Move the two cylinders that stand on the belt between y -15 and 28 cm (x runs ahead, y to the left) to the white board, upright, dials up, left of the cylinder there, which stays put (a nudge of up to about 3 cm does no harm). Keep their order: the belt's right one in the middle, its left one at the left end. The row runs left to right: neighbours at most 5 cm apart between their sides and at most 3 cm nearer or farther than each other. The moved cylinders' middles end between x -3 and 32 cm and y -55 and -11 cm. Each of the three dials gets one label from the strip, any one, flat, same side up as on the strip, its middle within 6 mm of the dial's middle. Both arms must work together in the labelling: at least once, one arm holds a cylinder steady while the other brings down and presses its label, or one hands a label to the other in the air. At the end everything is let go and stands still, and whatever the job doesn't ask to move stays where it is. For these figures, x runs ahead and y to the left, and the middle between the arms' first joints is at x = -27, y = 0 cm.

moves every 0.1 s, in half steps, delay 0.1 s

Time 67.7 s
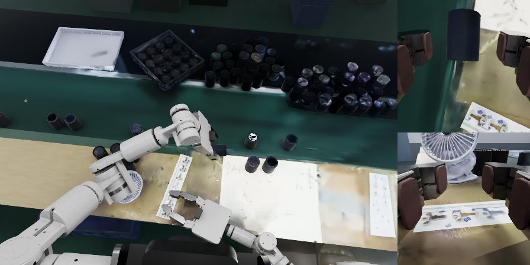C561 R466799329411506546546504589054e613772216 L522793391534593515504514401101e418717335

hold
R500500500500500500507
hold
hold
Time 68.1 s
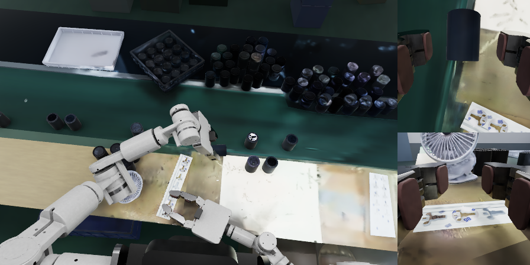C561 R466799329411506546546504589051e613772216 L522793391534593515504514401101e418717335

R500500500500500500505
hold
hold
hold
